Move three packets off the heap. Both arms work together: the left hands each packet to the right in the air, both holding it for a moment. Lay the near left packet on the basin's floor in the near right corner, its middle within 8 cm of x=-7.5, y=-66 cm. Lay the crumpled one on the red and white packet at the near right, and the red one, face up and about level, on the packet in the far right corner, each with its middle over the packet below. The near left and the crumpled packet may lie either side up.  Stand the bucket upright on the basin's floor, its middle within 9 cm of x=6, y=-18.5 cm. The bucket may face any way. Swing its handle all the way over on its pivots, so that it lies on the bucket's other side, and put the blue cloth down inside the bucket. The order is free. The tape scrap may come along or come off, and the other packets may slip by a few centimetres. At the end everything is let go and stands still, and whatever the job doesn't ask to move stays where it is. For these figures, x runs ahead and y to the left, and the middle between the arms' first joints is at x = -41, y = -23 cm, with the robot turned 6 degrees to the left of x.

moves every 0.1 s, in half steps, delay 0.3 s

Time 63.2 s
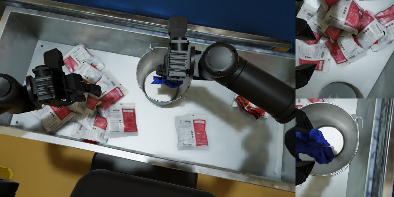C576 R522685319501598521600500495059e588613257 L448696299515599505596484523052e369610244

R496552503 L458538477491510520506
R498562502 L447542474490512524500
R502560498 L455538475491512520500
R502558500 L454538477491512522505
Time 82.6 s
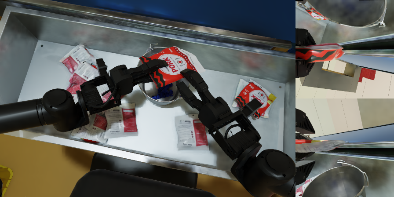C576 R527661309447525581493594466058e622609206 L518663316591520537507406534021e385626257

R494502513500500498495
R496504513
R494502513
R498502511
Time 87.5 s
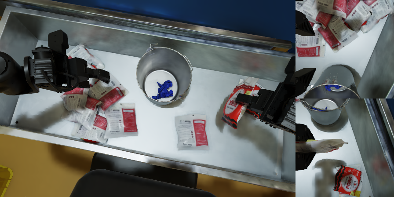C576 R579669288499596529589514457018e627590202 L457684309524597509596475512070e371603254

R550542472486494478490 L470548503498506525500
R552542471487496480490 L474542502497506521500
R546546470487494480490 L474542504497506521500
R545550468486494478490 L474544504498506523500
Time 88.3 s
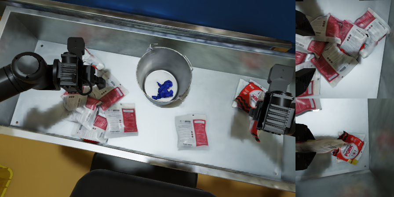C576 R599683278531594513592474470018e625599207 L445702311489599507599511501070e381616261

R522538476492496487490 L484528499498502514500e515500518
R524538476490496487490 L484528499498504514505e513498518
R536544474489496482490 L472534505499506520505
R541556463487496480490 L474544500498506523500
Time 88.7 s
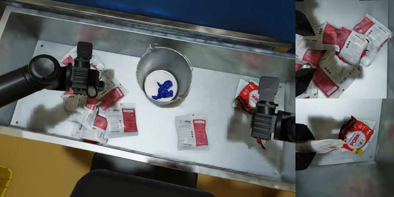C576 R607694271545589506587458476018e623605209 L441711312475597507597525496070e387621264

R524536474490496487490 L482530499498502512500
R524536476490496487490 L482528499498504512500
R534544474489496482490e488518516 L476534502499506518500e526504522
R539552465487496480490e487522518 L478540500497506521500e532504525
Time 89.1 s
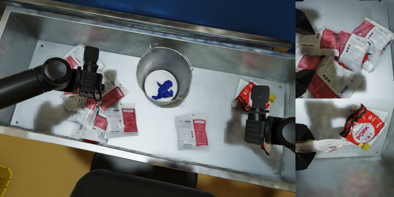C576 R613702267554584502583447481018e622608210 L438716313464593508593536492074e391623267

R527534479492496485490 L480526503501504516500
R524526484494498487490 L480522501500502514500
R521526482494496489490 L482522499498502512500
R519526481492498489490 L484522499498502511500
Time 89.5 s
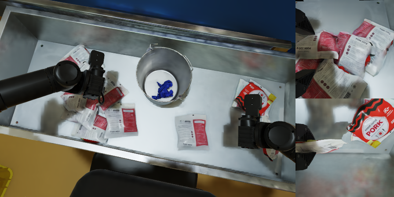C576 R619710262563578498577438488018e620612212 L435722313455589509588546488074e395624270

R516522485494498491490 L486518500499502508500e515492518
R515516490497498492490 L488514500499500508500e513488520
R512514488495498495490 L488510502499502508500
R509512490497500494490 L490510500501500506500
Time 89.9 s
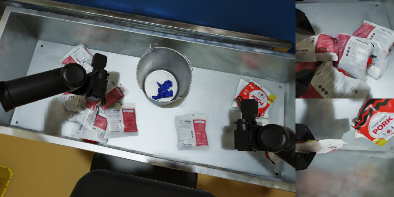C576 R623715260569572497572431492018e618616213 L432727313449585510584552486074e399626272

R507510493 L490508500501500504500
R509508492497500496490e500496512 L489508498499500504500e508490513
R509506494497498496490e498496514 L489508498e511488516
R510504498497498494490 L490506502501500506500
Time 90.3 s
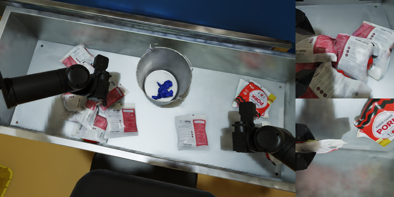C576 R625717258571571496570429494018e617617214 L432728314446583511582555486074e401624274

R508504499 L492506499
R504502499 L495504497
L493504497e503494506
L493504497e503494506
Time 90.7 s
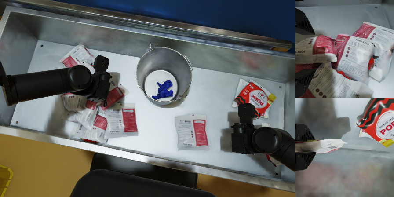C576 R626719257572569495569428496018e616617215 L431729314444582511581557485074e402623276

L494500501
L496500499
L496502499
L496502499
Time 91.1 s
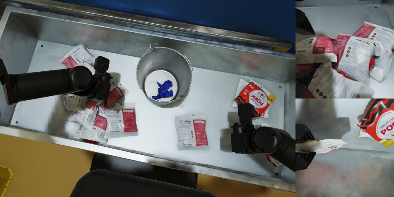C576 R626719257572569495569427496018e616618216 L431729314444582511581557485074e403623277

hold
hold
hold
hold
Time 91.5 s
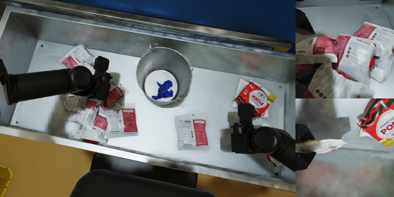C576 R626719257573569495568427496018e616618216 L430729314443582511580558485074e403623277

R500514500 L491520497499500496500
R500530500 L481540495499500492500
R499540496 L471534495
R499540494 L473520496
R499540496500500500504 L468508505
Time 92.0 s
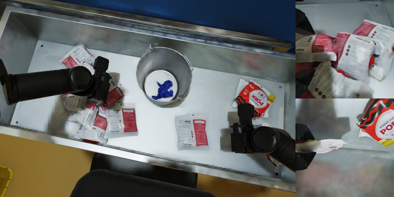C576 R627721257573568495568427496018e615618216 L430732314446583511582555485074e403623277

R497540496500500500490 L456504505
R495542495498500500524 L453502508
R495544495498500500524 L457504509e488486502
R495544497500502500534 L457508509
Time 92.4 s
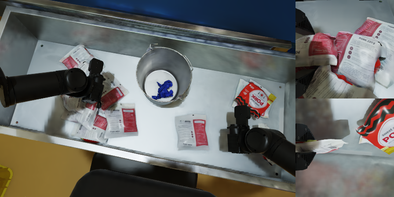C576 R627728257573568496568427496018e612623218 L424736314447584510583554485074e401623275

R497544494500502500522 L453510510
R487534496500500510517 L455512509
R479522495501500516509 L459512509
R475504498502500522505 L459512509
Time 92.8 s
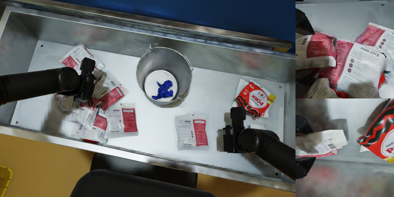C576 R626737258573568496568427495051e609627220 L415738315447584510583554485074e398621275

R472494501502502526500 L457512507
R484462503501502520500 L456510505
R492436503500500514500 L458508505
R499432504502500512500 L464506504
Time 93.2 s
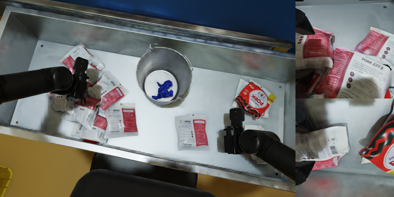C576 R622740257564577496576436496060e610625219 L409740317447584510583554485074e397620274

R495434507504500512500 L460504504499500506500
R491430506502500514500 L454502505502502510500
R491436508502500512500 L458500505502502510500
R487438518506504513500 L460498501502500514500
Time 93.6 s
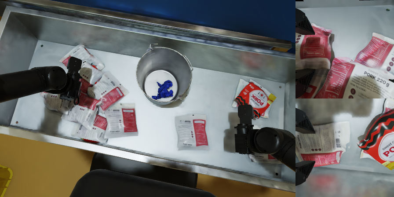C576 R620728257555583496583445495060e617615214 L400742318446583510582555485074e395620274

R473438523508506515500 L452496502503500520500e505518491
R474438527510506515500 L458498501503500520500e507520491
R468442529512506514500 L462498500503498518500
R463444534512508514500 L462496504503500520500
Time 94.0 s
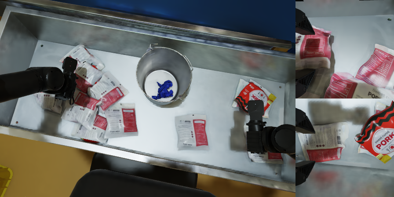C576 R617715259547588497588453492060e622607210 L391741320437577513576564486074e396621273

R460444539513508516500 L459494507503500520500
R478466526510506509500 L476498502502500512500
R478464524510506509500 L480498503502500512500
R466456526510506513500 L478498504502502514500
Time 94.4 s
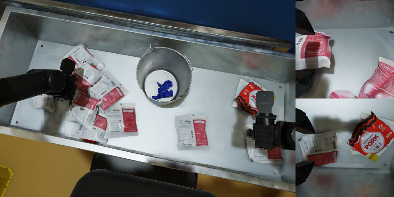C576 R611705264540592502591461485060e624601208 L385740320429569514568572488074e398624273

R462442539513508516500 L472496503503502516500
R476464524508504511500 L480498499502500510500
R478464524510504509500 L484500501501500506500
R466456526510508513500 L482498503501500506500
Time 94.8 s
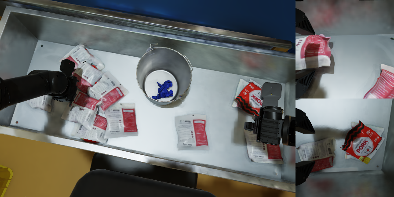C576 R604696271531595507593471477060e625598207 L379739321422561515560579489074e400626273

R459444537512508514500 L474496504499500508500
R478464524508504509500 L478496504499500508500
R478464524508504509500 L478496502
R468454528510508513500 L478498502
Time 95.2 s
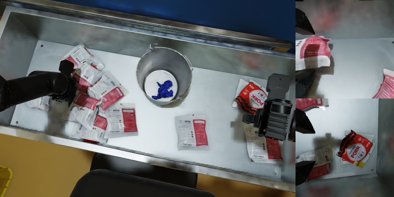C576 R598687276525596512594480472060e626595206 L377739322420559515558581489075e402627273

R461442537515508516500 L470496503
R475464522510504509500 L476494502
R476464524508504509500 L478492504
R468458526508506513500 L478492504
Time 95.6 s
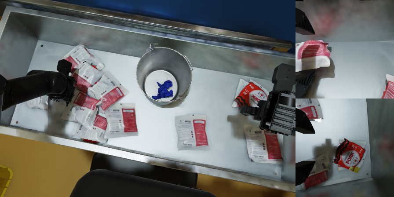C576 R594680280519597516594487467060e626593206 L374739322420558515557582489075e402627273

R469454531510506513500 L476490504
R473462523510504511500 L478490504
R484478513505502505500 L484492501
R492492503 L484484501500500500489
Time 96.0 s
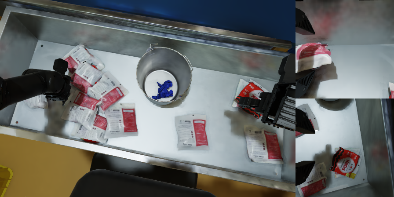C576 R588673285513597521593496463060e626592206 L370738323420558515557582489075e401626273

R496500501 L484478501500500500489
L483478505500500502491
L490482504500500502478
L494482501500500502480
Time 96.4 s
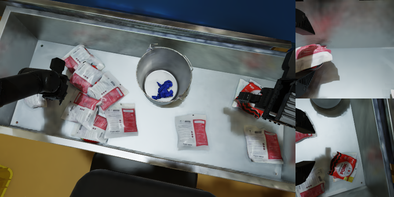C576 R586669287510597524592499462060e626591206 L368736323420558515557582489071e399625273

L494482501500500502484
L494486501500500502494
L496486501
L496486501
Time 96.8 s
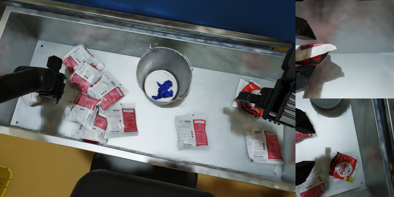C576 R586669287510597524592500462060e626591206 L367733324420557515556582489051e396622272

L496486501
L498490502500500500476
L498496502500500500476
L498498500500500500481
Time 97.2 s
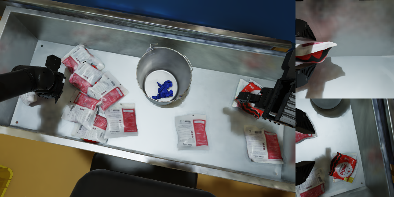C576 R586669287510597524592500462060e626591206 L366731324419557515556582489048e394621272

L496498501500500500486
L496498501500500500487
L496498501500500502487
hold
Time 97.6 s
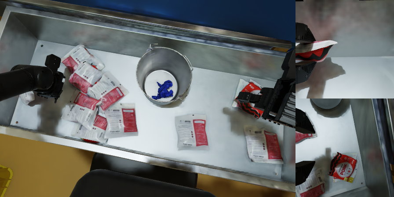C576 R586669287510597524592500462060e626591206 L366730324420557515556582489037e394620272

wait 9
R492498501503504508500 L512472502500500498490
R482496503506506513500 L527446502501500496490
R486496500506504509500 L532450507503498491490
R486496498506504511500 L545458505500500488490
R482496499506506513500 L551450500500500488490
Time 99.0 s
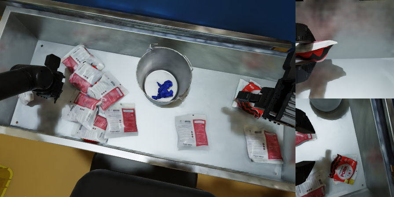C576 R584668288506596526591505460060e627590205 L366724323419556515555583490036e391618271

R488496498504506510500 L543456503500498490490
R482496499504504513500 L549458500502496477490
R478496502507506517500 L556454495502492463490
R480496499507508517500 L560446496503490459490
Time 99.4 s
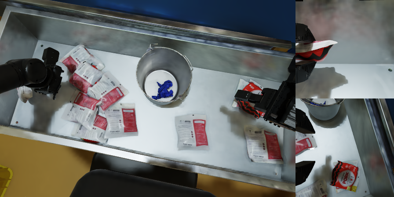C576 R581668288500596529589514457060e627588202 L372716323421560514559580491036e386611270

R477496496507506517500 L567446499505492459490
R487500496504504510500 L549466500504496473490
R487500496504504510505 L546466499502496473490
R477498498507506515505 L559460490502494465490
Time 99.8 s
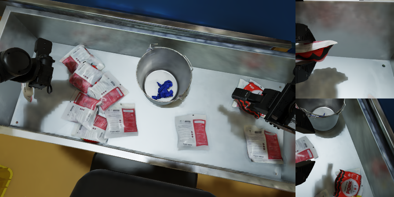C576 R576666289488593535584529454060e627585198 L382705321438578510578563497036e378603264

R487500494504504510500 L542464499504496475490
R487500494502504510500 L549466500504496473490
R480496499505506515500 L566460493502492465490
R485500496504504510500 L547466500502494475490
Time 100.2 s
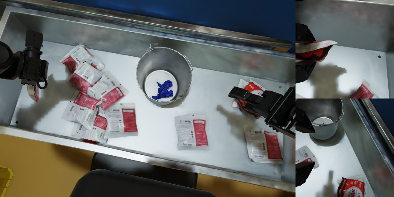C576 R573666289483590539580536453064e627583195 L388699320450586509586551501036e373598259

R485500494504504510500 L551468502504496473490
R478498500507506515500 L566462493502494465490
R485500496504504512500 L550466498504496475490
R487500494504504510500 L555470501504496475490
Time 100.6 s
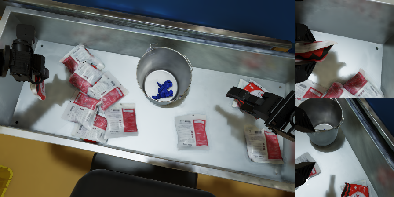C576 R570664290476587543575545451064e627581193 L397693319467594508594533506036e370594254

R481498497504506513500 L570466497503494467490
R483500495502504512500 L559468501504494473490
R485500496504504512500 L559468501504494473490
R482498499506506513500 L573466498503494467490
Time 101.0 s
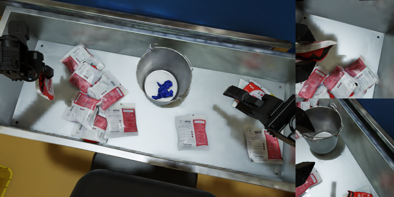C576 R566664290470582548568554450064e627580191 L408686318485599508598514512036e368592250

R485502494504504510500 L563470500504496473490
R483500495504504512505 L563470500502496473490
R481498497505506515505 L575466498503494467490
R483500495502504512500 L563470502504496473490
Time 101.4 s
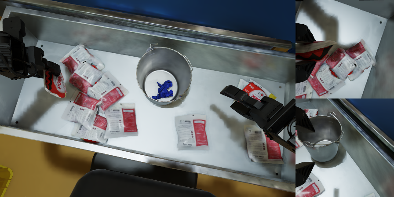C576 R563663291465578552562561450064e627579189 L416682318500600509599499516036e366590247

R483500497504504510500 L562470498502494473490
R480498499506506513500 L577464498503492467490
R483500495504504512500 L564470498504496473490
R485500494502504512500 L562470498504496473490
